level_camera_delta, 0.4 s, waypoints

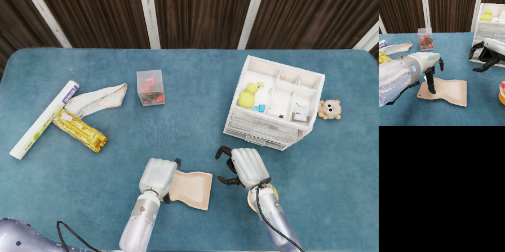R 91 743 162, -82 58 4, -9 -20 98, 45, tips -25 94 122, -39 131 139, -37 82 86, -50 86 73, -62 84 60. L -38 785 122, 37 92 -10, 26 0 97, 97, tips 8 75 137, 21 158 140, 25 85 86, 40 87 72, 54 84 62. Camera 857, 1 93 36, 100 -1 0

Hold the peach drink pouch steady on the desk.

R500500500500500500498t500500500 L521530497499503509506t500500500i500500500
